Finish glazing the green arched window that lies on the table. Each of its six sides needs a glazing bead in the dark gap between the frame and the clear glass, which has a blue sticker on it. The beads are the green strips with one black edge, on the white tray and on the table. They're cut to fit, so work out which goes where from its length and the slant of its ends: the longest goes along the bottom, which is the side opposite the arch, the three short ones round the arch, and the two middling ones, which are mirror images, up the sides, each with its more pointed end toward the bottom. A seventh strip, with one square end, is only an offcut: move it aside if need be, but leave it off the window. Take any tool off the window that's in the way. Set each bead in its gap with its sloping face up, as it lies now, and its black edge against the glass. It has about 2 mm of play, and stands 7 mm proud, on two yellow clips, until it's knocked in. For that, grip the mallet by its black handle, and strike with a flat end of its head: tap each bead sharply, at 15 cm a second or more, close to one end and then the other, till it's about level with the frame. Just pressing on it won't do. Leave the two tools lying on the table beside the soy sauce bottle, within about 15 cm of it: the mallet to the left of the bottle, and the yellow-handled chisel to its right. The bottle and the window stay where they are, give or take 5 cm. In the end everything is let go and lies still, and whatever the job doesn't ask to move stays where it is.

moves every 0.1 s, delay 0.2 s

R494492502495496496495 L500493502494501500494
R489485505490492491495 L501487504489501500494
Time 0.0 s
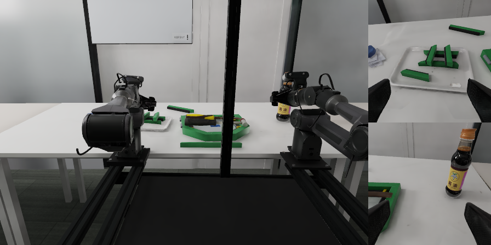C519 R600554485500527596600498501100 L453561492497540592599510499100

R482476510486487487492 L501480509484502501489
R478472514485484485494 L501478513482502501492
R474474519484482485492 L501480519481502500488
R473477522484481485494 L501483522480503500491
R470482526484480485491 L501487526480503500488
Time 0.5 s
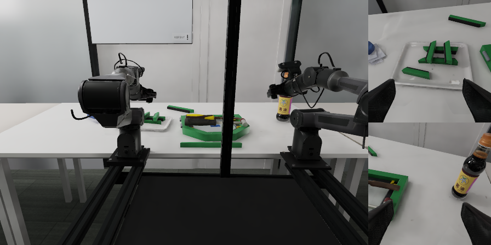C519 R593547489489546588597486519088 L453554496497557582599512496083

R469485529485478484494 L501490529480503500492
R463491531485476486491 L501495533480502499488
R460494532485475486494 L500499535480503500492
R457500532486474487491 L500505537480503500488
R455505533487474488494 L500509538480504500491
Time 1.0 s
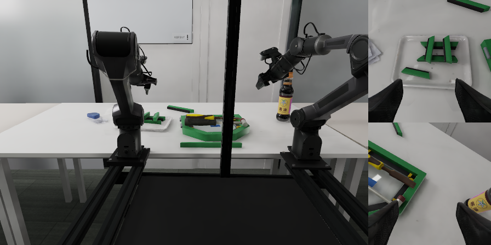C519 R581542501476568569582476552074 L453549508498578563599511489064

R452511532487473489491 L500515539480504500488
R449516531487473490494 L500520539479504500492
R447522528488472491492 L500525539480504499488
R446527526488471492494 L500530538480505499492
R444534522488470493492 L500535535480505499500
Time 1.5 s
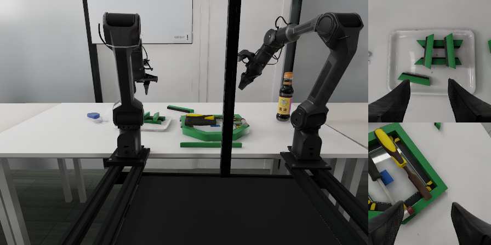C519 R564547514468583545556479580062 L452555524500592540598507484047

R443539519488470494494 L500537532481504499500
R444544513489470495500 L501535524484503499500
R445548509489470496500 L502531518487503499500
R455543504491475497500 L502524510492503499500
R464537501492479499500 L502518505495502500500
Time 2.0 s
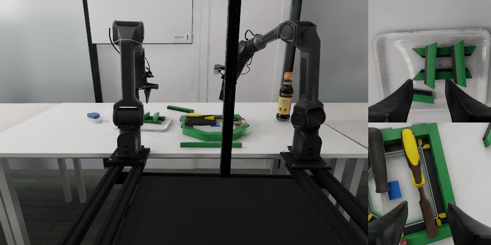C519 R540566524464593512514493599052 L451571538502599514598501478041

R478526499495487500500 L503510501497502500500
R487518499497493501500 L503504501
R494508499499496501500 L502500502
R496502500 L502499502
R497499500 L502500501
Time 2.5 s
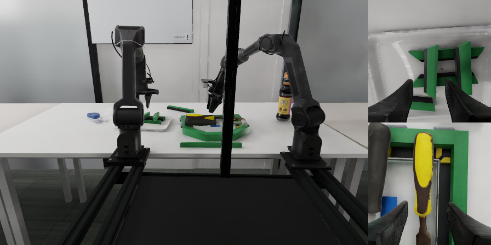C519 R531578524465593498496500600052 L452576539503600509597500477041

R497499500 L502500501
R497499500 L502500500
R497499500
R498499500
R498499500
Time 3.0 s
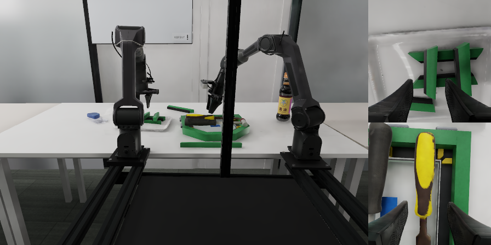C519 R530578524464593498495500600052 L452576539503600510597500476041

hold
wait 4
R496509497 L500510500501500500500
R492518494500499499500 L501520500
R490525493 L501528500502500500500
R490530492 L501531499
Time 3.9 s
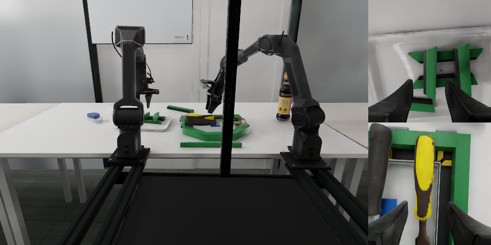C519 R529579524463593498494499600052 L452577539502599510597500476041

R493526495 L501526500
R496521497 L501520500
R499513499 L501512500
R501507499 L502506500
R502504498 L502503500
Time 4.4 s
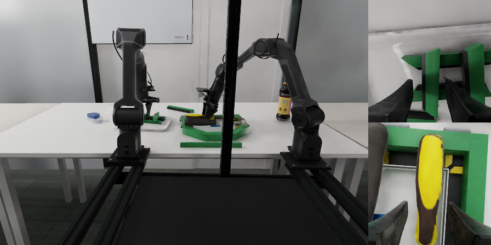C519 R525587522464593498493500600052 L452586539502599511597501475041

R502504498 L502503499
R502504498 L501503500
R502504498 L501503499
R502503498 L501502499
R502502498
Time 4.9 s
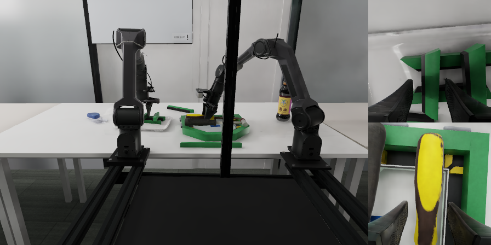C519 R525588522464593498493500600052 L452587539502599511597501475041

R501501499
hold
hold
hold
R500499500500500500460
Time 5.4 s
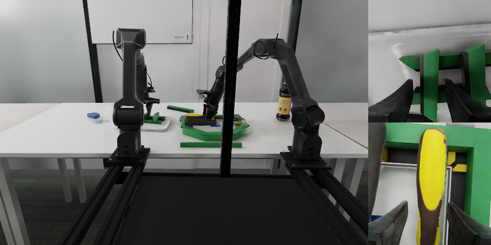C519 R525589521465593497493500600052 L452587539503599511597500476041

R500499500500500500460
R500499500500500500473
R500499500500500500480
R500499500500500500480
R500499500500500500480
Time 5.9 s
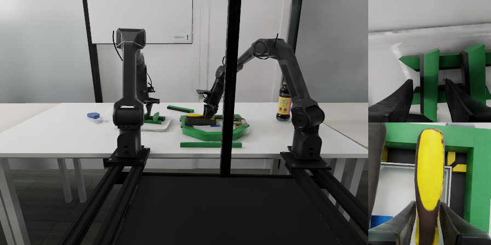C519 R525589521465593497493500600031 L452587539503599511597500476041

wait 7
R499487501
R499475502
R507465517504503501490
R514459533509505502490
R526463551514509502490
R535470562516511501490
R541474566518512500490
